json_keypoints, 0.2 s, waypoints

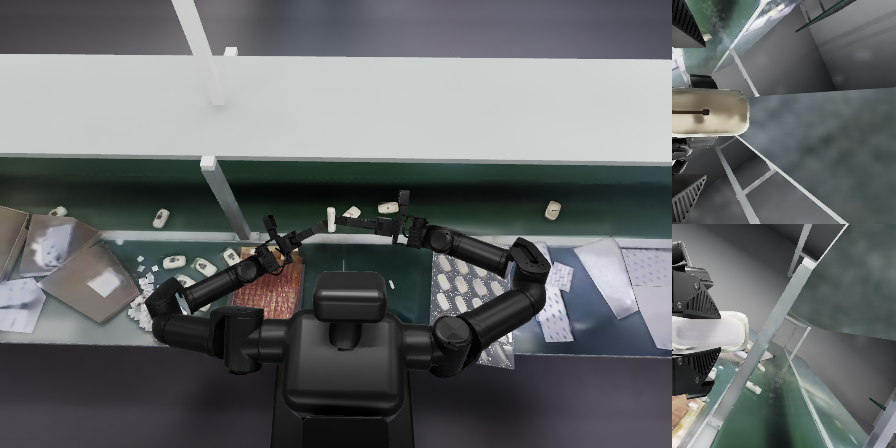R 415 22 259, 14 99 2, 51 -5 -86, 27. L 411 48 254, 37 -89 27, -51 5 86, 108. Camera -163 8 1363, 45 2 -89, 2 -100 -1
{"right": {"points": [399.1, -96.4, 256.4, 403.4, 23.7, 279.0, 427.3, 21.3, 238.9]}, "left": {"points": [366.2, 154.1, 221.5, 378.3, 51.0, 309.3, 443.4, 44.4, 199.5]}}

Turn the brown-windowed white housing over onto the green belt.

{"right": {"points": [399.2, -96.5, 256.3, 410.3, 22.8, 267.5, 420.5, 21.8, 250.4]}, "left": {"points": [365.9, 155.3, 220.7, 379.2, 52.1, 306.9, 442.2, 45.8, 200.2]}}
